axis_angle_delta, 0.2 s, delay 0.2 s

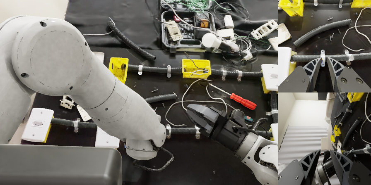R 341 -207 184, 60 79 -8, -6 -5 -100, 29. L 346 -83 32, 43 -2 -90, -4 -100 0, 25. Camera 29 -79 819, 50 3 -86, 5 -100 0

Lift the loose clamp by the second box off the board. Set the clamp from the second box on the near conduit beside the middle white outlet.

right position: 0.0 0.0 0.0; rotation: 0.60 -0.11 -0.79 0.1; gripper: 3.0
left position: -2.3 0.4 4.6; rotation: 0.87 0.27 0.40 0.4; gripper: 2.6
